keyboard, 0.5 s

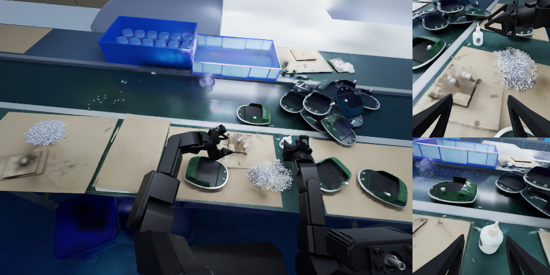R 411 670 458, 5 28 96, 99 -10 -2, 49. L 121 646 417, 89 42 21, 23 1 -97, 69. Camera 775, 4 82 57, 100 -5 0

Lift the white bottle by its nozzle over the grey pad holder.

R> d13 f5 w2 i1 e4 j5
